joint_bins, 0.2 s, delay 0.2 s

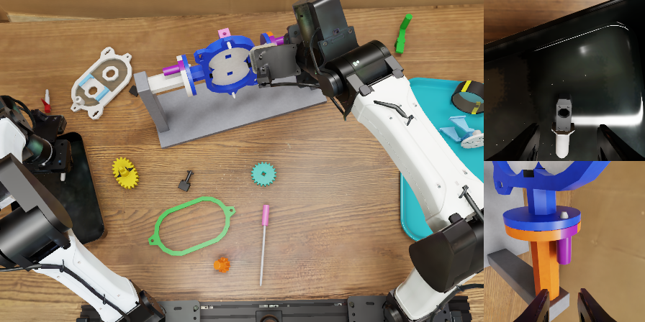R joints 25 105 104 -46 7 -82, 468 -51 278, 68 17 -71, 68 20 71, 21. L joints 35 121 84 -50 1 32, 337 474 31, 8 1 -100, 2 -100 -1, 39. Camera 30 42 908, 33 2 -94, -2 -100 -2

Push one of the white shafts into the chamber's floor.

128 128 128 128 128 128 55 127 129 128 130 128 128 108
